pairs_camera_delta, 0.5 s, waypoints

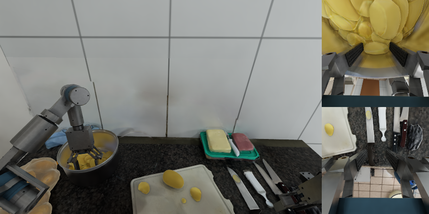R 387 308 469, 0 71 71, 100 -1 2, 52. L -307 285 657, 4 95 32, 99 -9 14, 70. Base. Camera 641, 0 -87 -50

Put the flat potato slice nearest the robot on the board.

R: position x=+0 y=-1 z=+1 grip=+2 | L: position x=+0 y=-74 z=-31 rotation rx=-0.2 ry=-0.2 rz=+0.1 grip=-17 | base forward=+0 left=+0 turn_left=+0.0
